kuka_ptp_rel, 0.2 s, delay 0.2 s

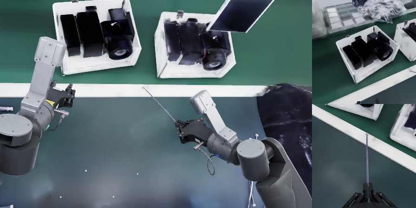R joints -8 24 -20 -120 16 60 5, 394 -88 80, 56 35 -75, 53 -85 0, 2. L joints -34 76 57 -122 -86 26 26, 460 228 183, 70 -25 -67, -34 -94 0, 30. Camera 130 199 877, 37 -25 -90, -10 -97 23

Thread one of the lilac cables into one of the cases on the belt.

R: PTP_REL {A1 1.75, A2 -1.49, A3 -1.03, A4 1.66, A5 -0.42, A6 0.40, A7 -0.46}
R: GRIP(0.0)
